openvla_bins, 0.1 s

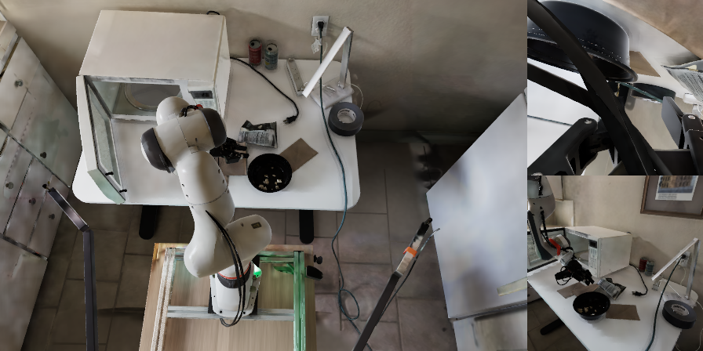R -76 -96 1539, 90 9 42, -22 -74 63, 40. Camera 1428, 0 -45 -89

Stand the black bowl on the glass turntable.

138 128 132 128 128 128 115
